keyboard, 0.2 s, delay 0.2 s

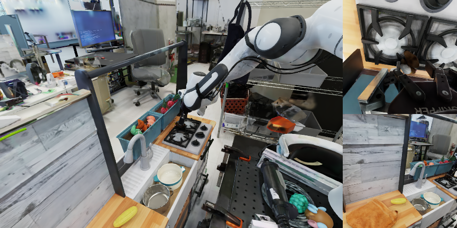R 62 585 866, -23 96 16, -30 9 -95, 61. Camera 644, 0 52 86, 100 0 0

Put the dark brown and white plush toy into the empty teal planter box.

> f1 s1
